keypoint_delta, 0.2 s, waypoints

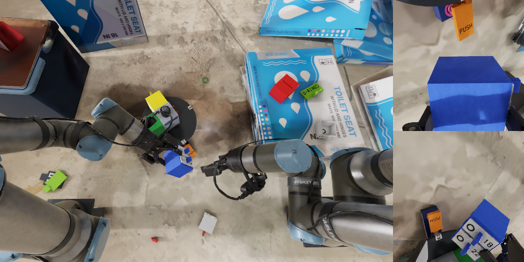R 59 688 118, -56 82 6, -73 -47 -50, 88. L -80 754 147, 67 64 -37, 74 -56 38, 79. Camera 945, 1 94 33, 100 -1 0

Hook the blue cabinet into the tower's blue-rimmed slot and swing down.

R493511490489496497489484532 L500500500471522485530478515
